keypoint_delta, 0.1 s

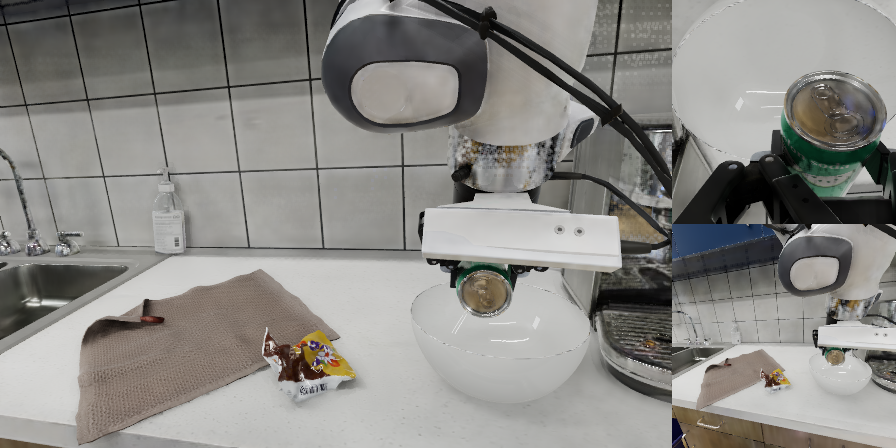R 156 198 443, 10 86 49, -97 -3 26, 58. Camera 333, -2 26 96, 100 6 0

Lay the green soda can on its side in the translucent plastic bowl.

R515497498465494517542498495
